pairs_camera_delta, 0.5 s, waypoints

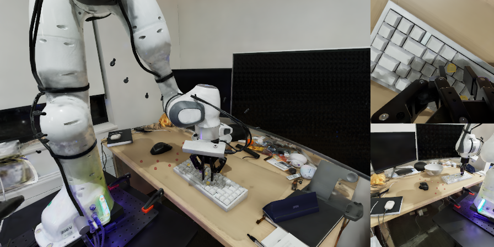R 88 204 723, 4 94 34, -93 -9 35, 30. Camera 503, -4 -94 -34

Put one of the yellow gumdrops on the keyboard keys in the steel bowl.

position x=+0 y=+17 z=+7 rotation rx=-0.1 ry=-0.4 rz=-0.3 grip=+1
